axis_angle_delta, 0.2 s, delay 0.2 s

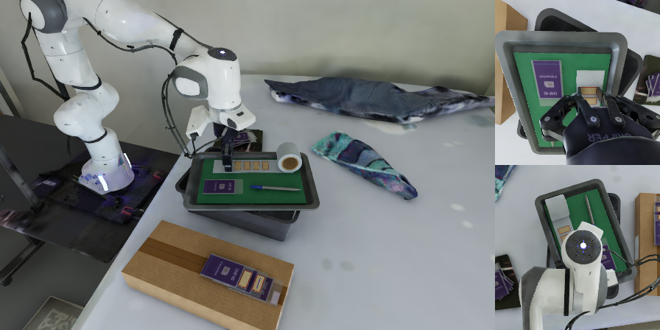R 523 -23 137, 0 0 -100, -33 94 0, 39. Camera 805 -671 714, -25 73 -64, 95 32 0

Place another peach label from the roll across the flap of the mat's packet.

position: 1.5 -1.9 3.3; rotation: 0.90 0.43 0.03 0.5; gripper: 2.0
